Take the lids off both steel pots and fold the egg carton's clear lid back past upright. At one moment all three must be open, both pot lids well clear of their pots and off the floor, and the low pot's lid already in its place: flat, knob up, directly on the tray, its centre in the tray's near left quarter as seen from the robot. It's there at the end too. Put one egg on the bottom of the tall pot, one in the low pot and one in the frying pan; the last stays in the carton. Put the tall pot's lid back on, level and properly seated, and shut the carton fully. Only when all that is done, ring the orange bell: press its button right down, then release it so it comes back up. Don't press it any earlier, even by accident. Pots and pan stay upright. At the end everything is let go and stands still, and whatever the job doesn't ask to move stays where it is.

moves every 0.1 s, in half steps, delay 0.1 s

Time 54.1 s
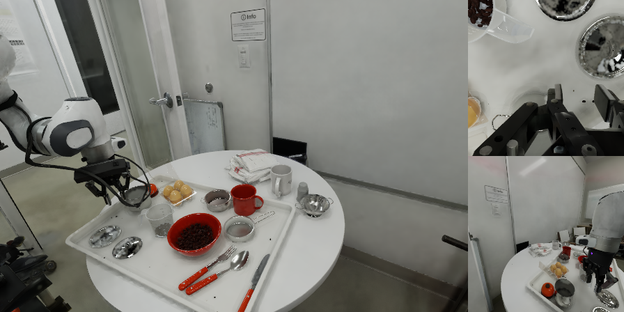C527 R390622419498600503406499465036e372471345

R557510556494516497500
R559510558494516497507
R560510562494518497507
R567508571494520497505
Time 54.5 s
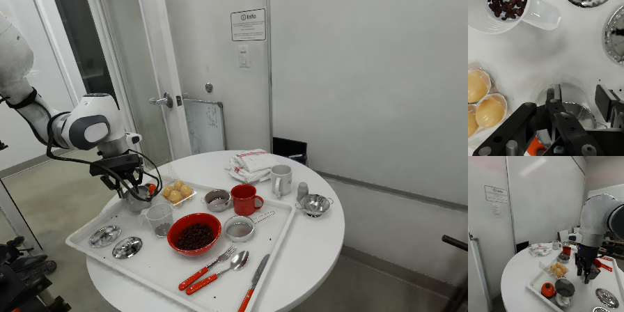C527 R399622428498600503404499473043e375475348

R555508558494516497500
R559510560494518497500
R560510562494520497500
R567508571494522497500
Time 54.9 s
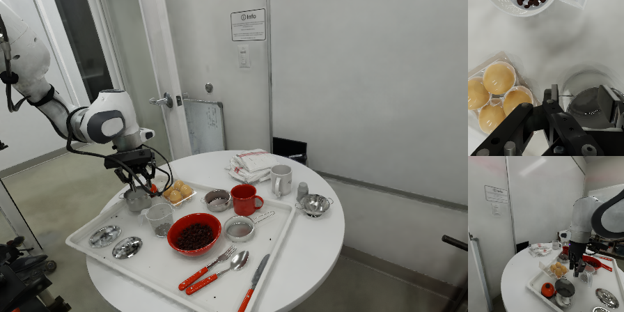C527 R407621436499600503402499480043e378480352

R555508560494518497500
R558510562494518497508
R560510564494518497508
R566510569494520497506
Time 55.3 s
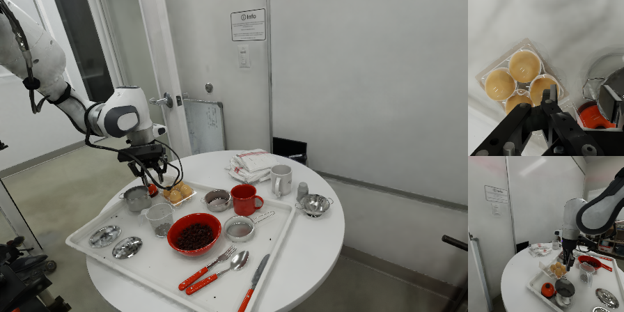C527 R416621444499600502401499487051e381486356

R555510560496518497500
R551510555496516497500
R542510548494516499500
R538510545494514499500
